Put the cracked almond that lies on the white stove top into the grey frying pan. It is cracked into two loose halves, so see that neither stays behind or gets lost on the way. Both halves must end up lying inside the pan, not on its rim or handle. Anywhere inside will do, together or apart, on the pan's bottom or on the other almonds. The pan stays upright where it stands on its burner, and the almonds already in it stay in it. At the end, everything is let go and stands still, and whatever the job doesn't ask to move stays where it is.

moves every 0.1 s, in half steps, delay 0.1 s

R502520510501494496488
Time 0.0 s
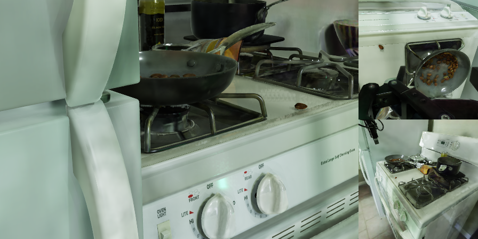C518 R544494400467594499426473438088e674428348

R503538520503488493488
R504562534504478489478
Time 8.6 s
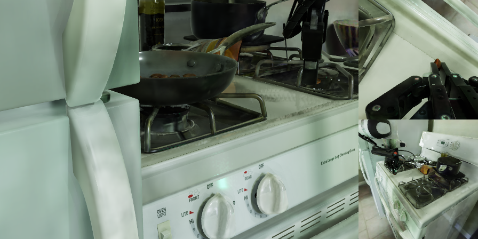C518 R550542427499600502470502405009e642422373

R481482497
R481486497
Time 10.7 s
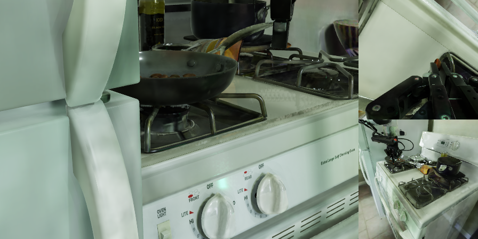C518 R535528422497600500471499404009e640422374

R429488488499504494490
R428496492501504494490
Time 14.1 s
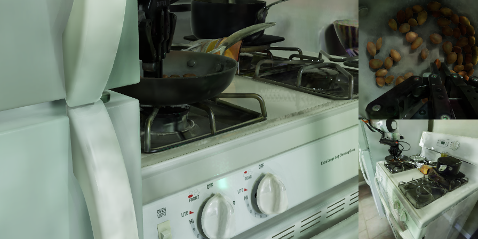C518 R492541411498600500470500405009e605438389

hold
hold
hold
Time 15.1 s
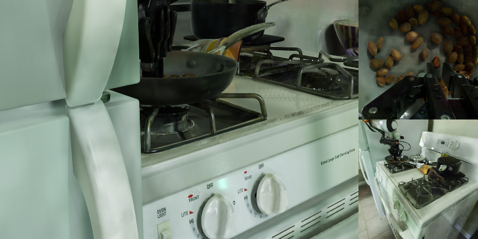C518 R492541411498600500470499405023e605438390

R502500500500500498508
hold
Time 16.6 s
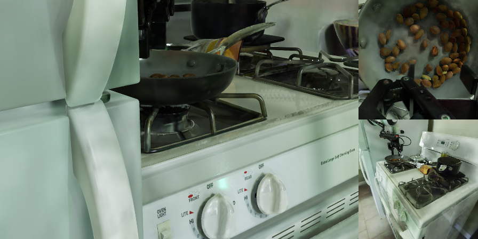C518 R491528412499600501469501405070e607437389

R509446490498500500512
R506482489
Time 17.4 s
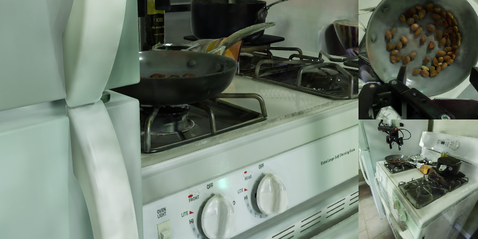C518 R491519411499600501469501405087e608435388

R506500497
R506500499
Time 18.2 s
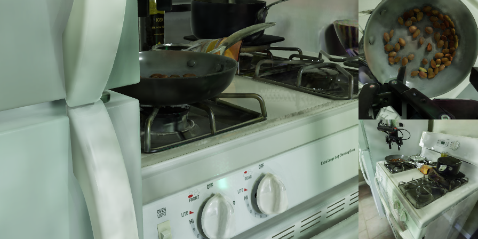C518 R492519410500600500469500405087e609435387

hold
R496502501
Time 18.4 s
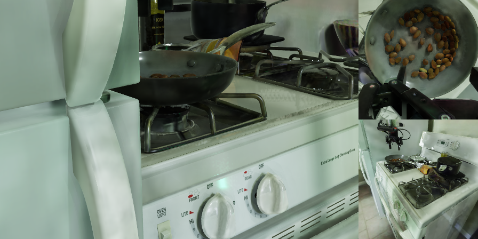C518 R492519411500600500469500405087e609435387

R496500501
R494500501
R494500501
R496500501
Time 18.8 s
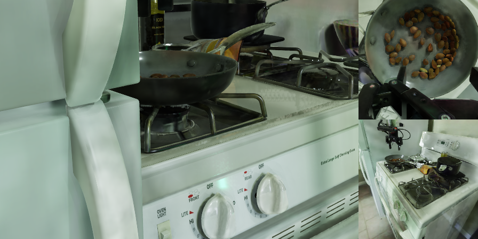C518 R492519411499600500469500405087e609435387

hold
hold
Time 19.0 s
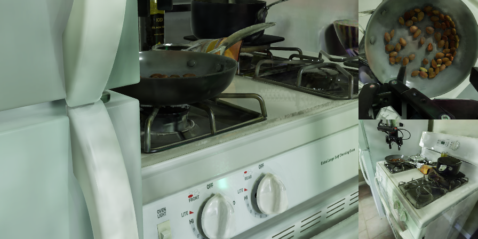C518 R492519411499600500469500405087e609435387

hold
hold
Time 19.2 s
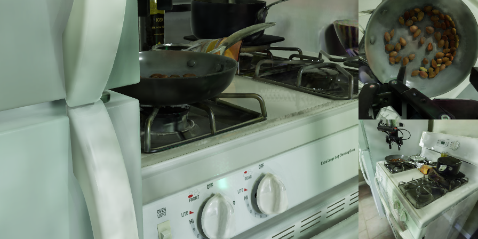C518 R492519411499600500469500405087e609435387

hold
hold
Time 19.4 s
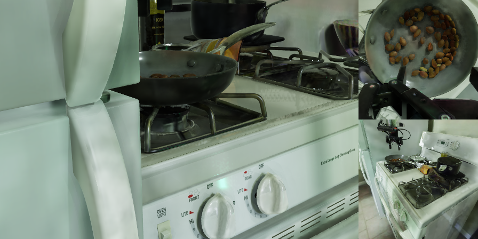C518 R492519411499600500469500405087e609435387

hold
hold
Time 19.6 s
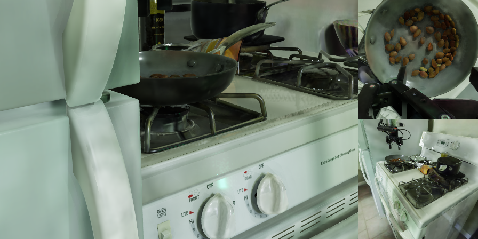C518 R492519411499600500469500405087e609435387

hold
hold
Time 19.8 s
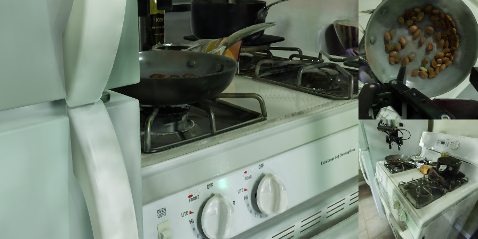C518 R492519411499600500469500405087e609435387

hold
hold
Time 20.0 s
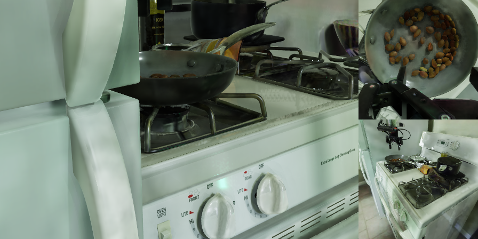C518 R492519411499600500469500405087e609435387

done
